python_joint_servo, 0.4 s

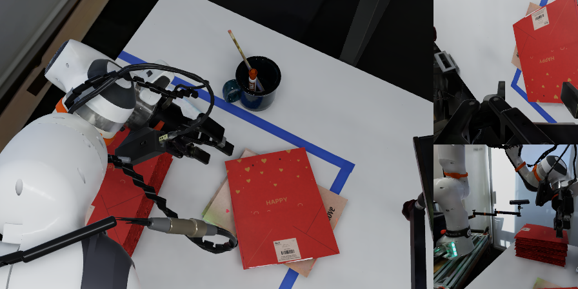R joints 6 7 0 -129 -52 107 39, 476 -133 238, -14 -77 -62, 0 63 -78, 66. Camera 50 -183 1251, 40 5 -91, 12 -99 0
arm.servo_j([0.099, 0.116, 0.006, -2.251, -0.915, 1.871, 0.678])
arm.gripper.move(0.066)

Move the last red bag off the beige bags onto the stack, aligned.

arm.servo_j([0.039, 0.356, -0.057, -1.968, -0.819, 1.822, 0.773])
